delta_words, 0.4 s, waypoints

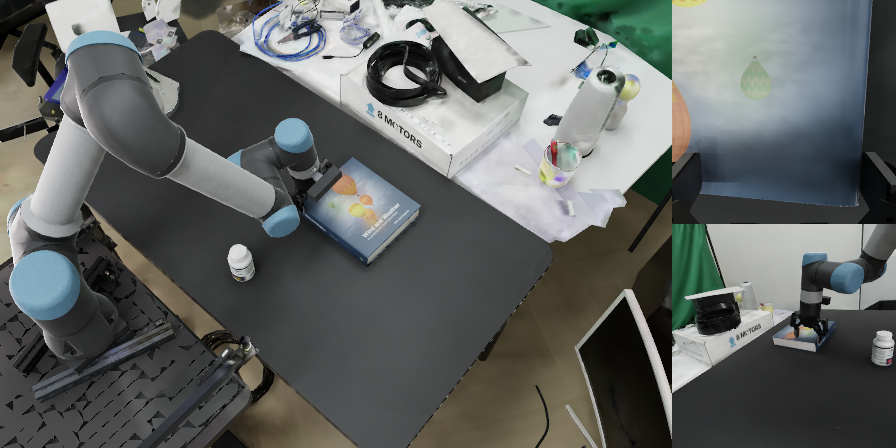R -62 1262 899, 12 98 13, -68 18 -71, 85. Camera 1310, 0 84 54, 100 1 0

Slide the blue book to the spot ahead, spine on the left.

R right 13 up 1 away 32 cw 7
